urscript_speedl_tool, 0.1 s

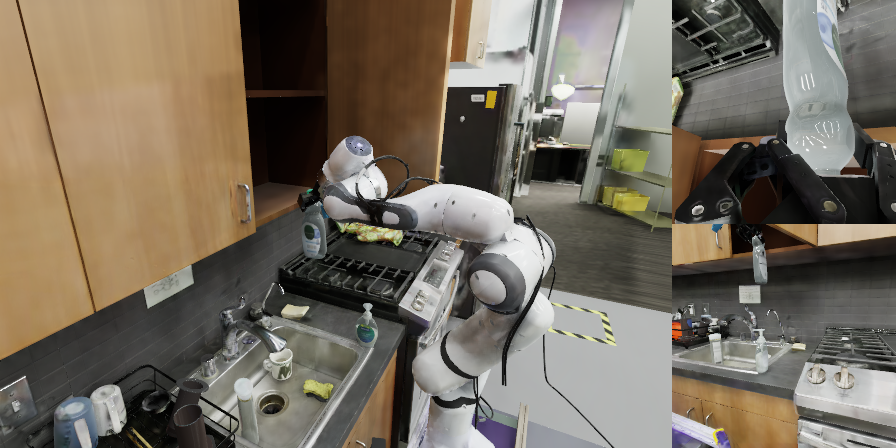R -79 347 1140, -40 66 64, -83 3 -56, 53. Camera 880, 0 34 94, 100 0 0

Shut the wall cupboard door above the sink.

speedl(in_tool([-0.187, 0.037, -0.195, -0.27, -0.04, -0.34]), a=5)
rq_move(213)
